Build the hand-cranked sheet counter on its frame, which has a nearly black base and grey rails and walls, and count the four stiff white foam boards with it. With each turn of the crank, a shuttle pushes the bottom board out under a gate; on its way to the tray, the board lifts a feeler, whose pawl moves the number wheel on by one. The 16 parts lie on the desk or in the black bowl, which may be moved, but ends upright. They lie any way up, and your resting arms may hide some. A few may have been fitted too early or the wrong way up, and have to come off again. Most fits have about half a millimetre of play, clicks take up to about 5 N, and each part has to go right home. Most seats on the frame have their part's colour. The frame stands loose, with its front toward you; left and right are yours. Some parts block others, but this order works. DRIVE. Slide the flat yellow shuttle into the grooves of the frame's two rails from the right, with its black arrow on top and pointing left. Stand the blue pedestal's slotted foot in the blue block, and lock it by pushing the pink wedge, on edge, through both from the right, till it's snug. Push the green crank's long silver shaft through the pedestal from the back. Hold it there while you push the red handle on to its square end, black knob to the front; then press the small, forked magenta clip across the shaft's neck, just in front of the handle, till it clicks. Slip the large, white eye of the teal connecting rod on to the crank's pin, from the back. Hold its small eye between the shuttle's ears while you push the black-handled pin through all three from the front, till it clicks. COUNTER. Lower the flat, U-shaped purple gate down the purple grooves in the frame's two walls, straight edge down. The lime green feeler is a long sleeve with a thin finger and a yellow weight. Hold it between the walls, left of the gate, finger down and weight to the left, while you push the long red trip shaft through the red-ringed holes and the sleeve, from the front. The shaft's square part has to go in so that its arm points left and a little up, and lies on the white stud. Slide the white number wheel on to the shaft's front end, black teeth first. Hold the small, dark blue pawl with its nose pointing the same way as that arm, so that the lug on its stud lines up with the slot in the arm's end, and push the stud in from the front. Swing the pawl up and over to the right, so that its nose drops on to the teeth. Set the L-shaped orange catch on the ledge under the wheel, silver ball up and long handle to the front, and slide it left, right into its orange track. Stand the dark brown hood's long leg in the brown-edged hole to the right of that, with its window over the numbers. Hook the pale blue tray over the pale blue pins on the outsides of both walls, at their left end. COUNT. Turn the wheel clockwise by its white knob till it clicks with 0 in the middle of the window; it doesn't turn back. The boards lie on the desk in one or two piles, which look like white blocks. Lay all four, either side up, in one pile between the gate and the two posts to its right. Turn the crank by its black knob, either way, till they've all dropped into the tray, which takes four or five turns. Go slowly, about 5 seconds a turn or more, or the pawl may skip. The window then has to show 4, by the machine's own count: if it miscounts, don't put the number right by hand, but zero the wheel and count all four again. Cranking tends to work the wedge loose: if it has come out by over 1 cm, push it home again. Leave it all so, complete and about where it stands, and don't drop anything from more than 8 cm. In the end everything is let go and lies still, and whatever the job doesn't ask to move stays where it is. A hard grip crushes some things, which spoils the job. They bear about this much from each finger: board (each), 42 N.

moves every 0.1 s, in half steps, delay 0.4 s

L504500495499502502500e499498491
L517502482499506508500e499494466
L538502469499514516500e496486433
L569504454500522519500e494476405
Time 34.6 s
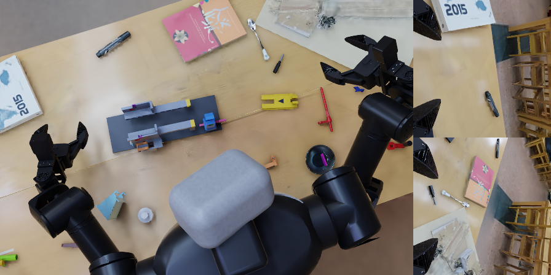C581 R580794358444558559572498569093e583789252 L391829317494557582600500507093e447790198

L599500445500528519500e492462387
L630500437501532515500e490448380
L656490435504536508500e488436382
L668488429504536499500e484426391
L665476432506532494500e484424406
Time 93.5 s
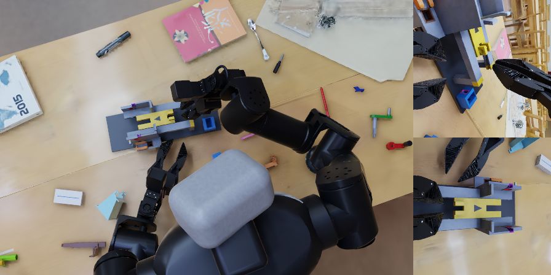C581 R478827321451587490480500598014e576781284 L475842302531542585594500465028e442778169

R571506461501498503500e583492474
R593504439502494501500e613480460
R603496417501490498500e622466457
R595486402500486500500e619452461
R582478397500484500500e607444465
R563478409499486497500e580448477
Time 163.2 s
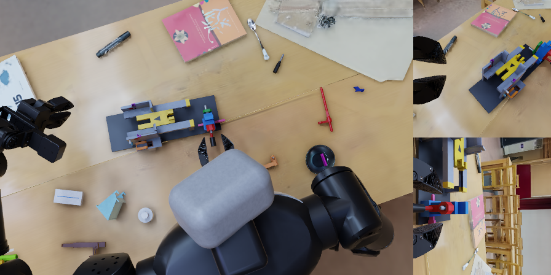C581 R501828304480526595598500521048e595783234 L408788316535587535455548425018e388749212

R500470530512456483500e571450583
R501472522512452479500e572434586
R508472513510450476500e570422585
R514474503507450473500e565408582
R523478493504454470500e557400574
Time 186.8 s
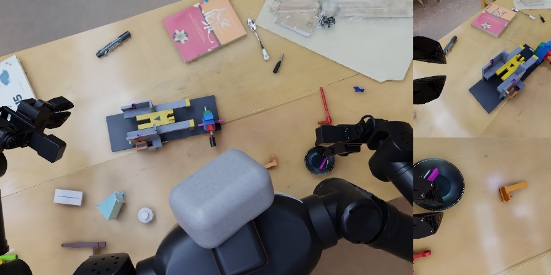C581 R582845296466594498496501600011e631743227 L408788316535587535455549425018e388749212

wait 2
R499500502502500501517
R499500502502500501517
R501500498498500499514
R501500498498498499506
hold
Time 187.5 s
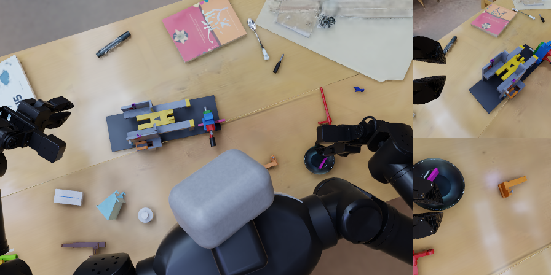C581 R582845297466594500500500600011e630743226 L408788316535587535455549425018e388749212

hold
hold
hold
R503488499
R507478498
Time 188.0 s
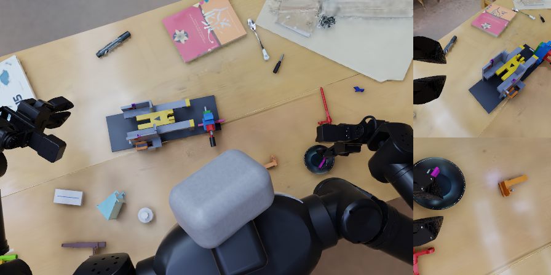C581 R582845298466594500499500600026e630743226 L408788316535587535455549425018e388749212

R508478501
R509478499
R509474499
R509476499
R504488499
hold
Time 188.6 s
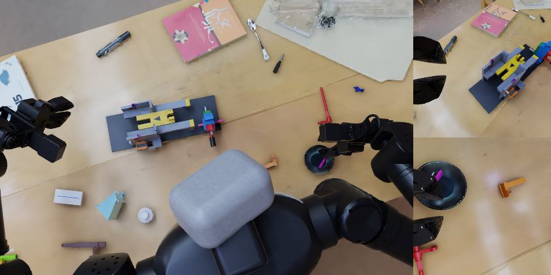C581 R583841298466594499499500600026e630742225 L408788316535587535455549425018e388749212

hold
hold
R488500498499496502500e501504504
R459504496496482505500e505512529
R427508492492464506500e512522563
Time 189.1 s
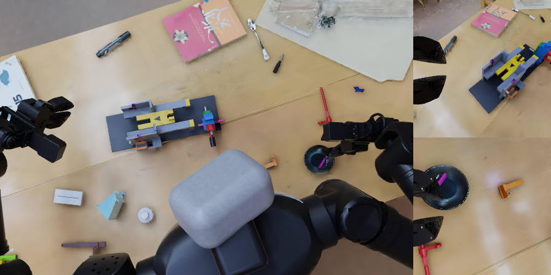C581 R585838297466594499499500600026e630741224 L408788316535587535455549425018e388749212

R413510483488448504500e514524594
R420510475487438500500e512518612
R451508470488432492500e509506622
R490504469487430483500e504490624
R531500479488436475500e500474618
R560496491490444469500e498462603
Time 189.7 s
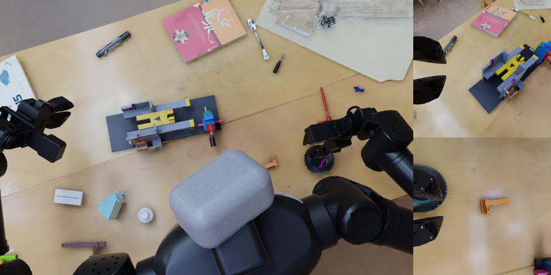C581 R570839293466592482470508595026e632744238 L408788316535587535455549425018e388749212

R576492501491454470500e495458583
R571488509496466475500e497460558
R549490511500482483500e497474533
R521496505501494492500e500490513
R506500502
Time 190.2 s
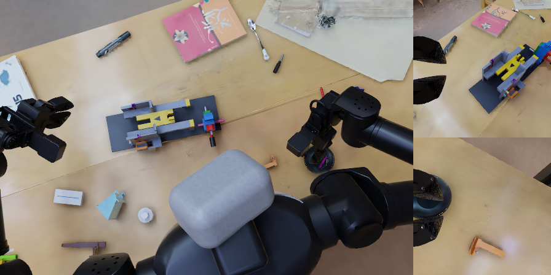C581 R575839287502592460427529562026e633740265 L408788316535587535455549425018e388749212

hold
hold
hold
R501502496498496499500e497506501
R498510480497490497500e496516501
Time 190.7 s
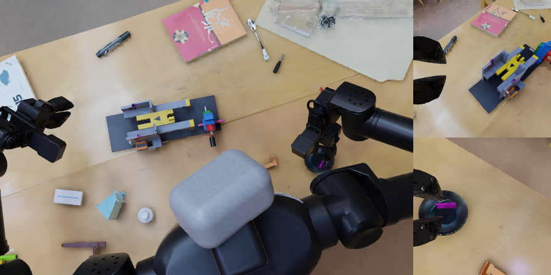C581 R583838288516590460424537553026e633735272 L408788316535587535455549425018e388749212

R495518473498488495500e492526499
R492514474497490497500e494522500
R493506489e496510501
hold
hold
hold
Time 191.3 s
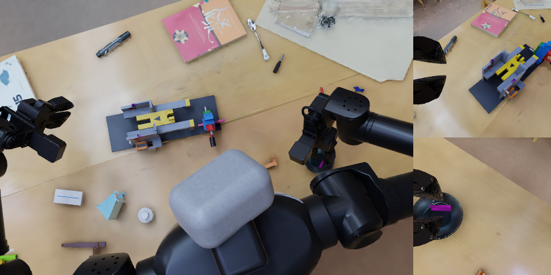C581 R583840284521589460422540547026e632738272 L408788316535587535455549425018e388749212

hold
R494500504504504499500e500506494
R483502513513516500500e502516475
R476500519521528501500e505524455
R483494524526538498500e506524439
R497488522522538497500e506518439
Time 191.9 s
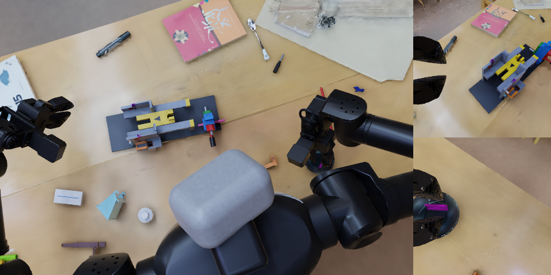C581 R582841284522589460421540547026e632739271 L408788316535587535455549425018e388749212

R504488512515526499500e505508455
R505494504506510500500e503500480
hold
hold
hold
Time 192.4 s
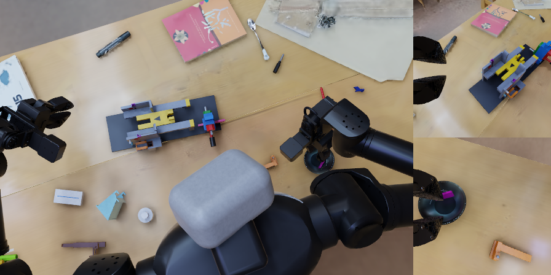C581 R579839290515595473439530573026e632744261 L408788316535587535455549425018e388749212

hold
R486506504508510507500e499510472
R474508521530534517500e497520410
R495496534547552518500e492514362
R523484525537544509500e491498378
R523490506515522501500e494494443
R506496500503506499500
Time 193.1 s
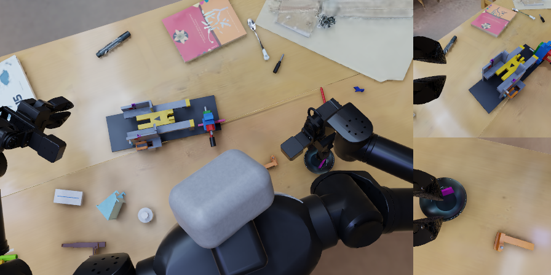C581 R578840293508598480445521581026e633745254 L408788316535587535455549425018e388749212

R502498501
hold
hold
hold
R500500500
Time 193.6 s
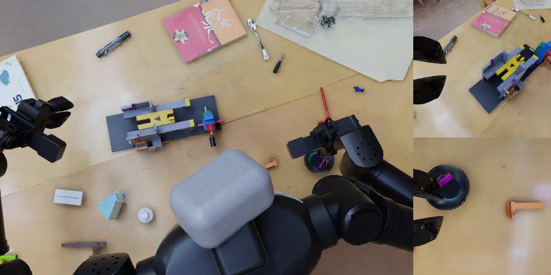C581 R580838297500600500466500594026e631747236 L408788316535587535455549425018e388749212

R500502500
R500508500
R500512500
R500514500
R500512500
R502512501
R502510501
R500510500
R500510500
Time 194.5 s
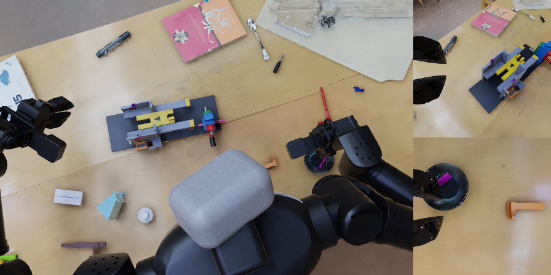C581 R579840297501600500466501594026e631747236 L408788316535587535455549425018e388749212

R500510500
R500510500
R499510502
R499508502
R500508500
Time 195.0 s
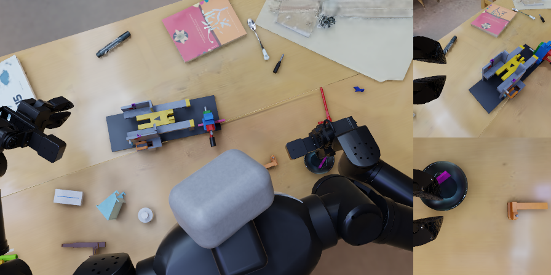C581 R580842297501600500466501594026e631748236 L408788316535587535455549425018e388749212

R500508500
R500510500
R500510500
R500506500500500500475
R500502500500500500475
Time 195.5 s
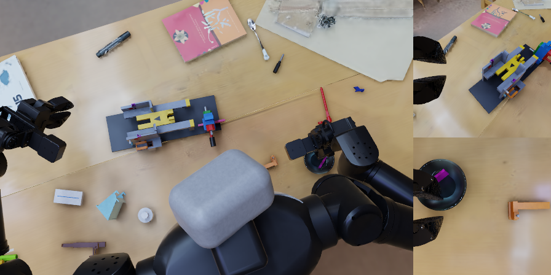C581 R580844297501600500466501594026e630749237 L408788316535587535455549425018e388749212

R500500500500500500483
R502502501502500501490
R502502501502500501490
R502502501500500500490
hold
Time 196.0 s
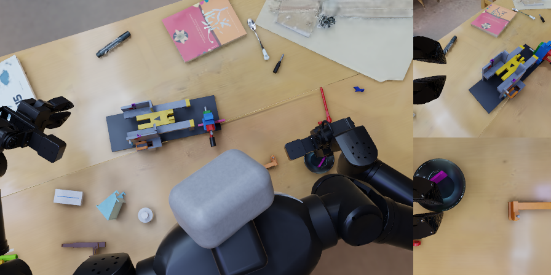C581 R579846297501600499465501594011e630749237 L408788316535587535455549425018e388749212

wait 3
R502500501
hold
R506500500500514500490
R511500499500528500490
R513500498500534500490
R510500495500534500490
R508502494499534502490
